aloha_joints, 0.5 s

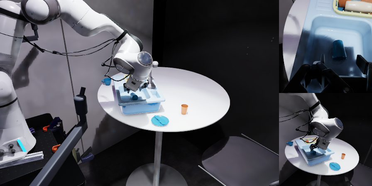R joints -4 26 -11 -113 58 126 53, 627 -33 119, 22 59 -77, 95 -32 3, 69. Camera 39 -903 673, 51 71 -48, 81 -58 0
[-0.068, 0.457, -0.200, -1.966, 1.017, 2.194, 0.926, 0.78]

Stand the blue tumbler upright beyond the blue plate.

[-0.069, 0.486, -0.162, -1.995, 1.116, 2.286, 0.966, 0.78]
